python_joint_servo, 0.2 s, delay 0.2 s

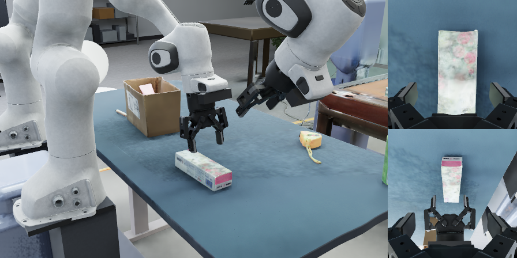R joints -1 10 -53 -117 29 87 -20, 345 -515 253, -2 65 -76, -100 -3 0, 85. L joints -34 33 -26 -109 16 149 -24, 345 -326 94, 2 -19 -98, -100 -4 -2, 85. Camera -253 -1166 539, 52 78 -36, 83 -55 -1
right.servo_j([-0.009, 0.178, -0.918, -2.047, 0.503, 1.521, -0.345])
right.gripper.move(0.085)
left.servo_j([-0.586, 0.582, -0.446, -1.906, 0.281, 2.595, -0.427])
left.gripper.move(0.085)

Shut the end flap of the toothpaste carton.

right.servo_j([-0.009, 0.178, -0.918, -2.047, 0.502, 1.521, -0.342])
left.servo_j([-0.528, 0.458, -0.502, -1.956, 0.201, 2.497, -0.360])
